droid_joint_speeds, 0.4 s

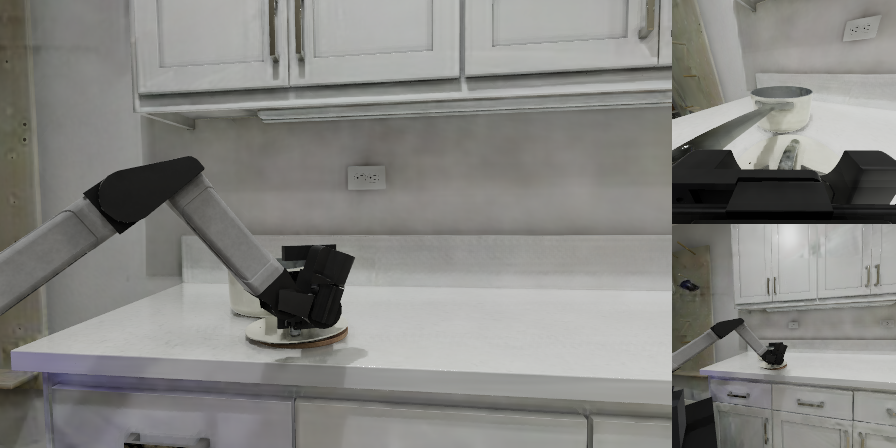R joints -11 144 93 29 -79 -21, 553 63 39, 35 93 -7, 94 -35 -1, 47. Camera 77 -652 270, 63 78 -6, 78 -63 -1

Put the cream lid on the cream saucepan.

[0.00, 0.00, 0.03, -0.09, -0.02, -0.05, 1.00]
